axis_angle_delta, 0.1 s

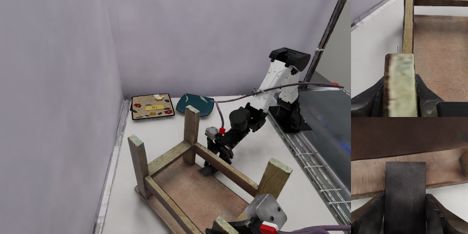R 428 -9 30, 76 48 -43, 51 -86 -5, 37. L 496 294 226, 62 -78 -10, -78 -63 3, 19. Camera 583 472 644, -5 -79 -61, -100 6 0

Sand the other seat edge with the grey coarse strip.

right position: -6.5 7.2 -0.5; rotation: -0.10 0.04 0.99 11.1; gripper: 0.0
left position: 0.0 0.1 -0.3; rotation: -0.05 0.79 0.61 2.0; gripper: 0.0
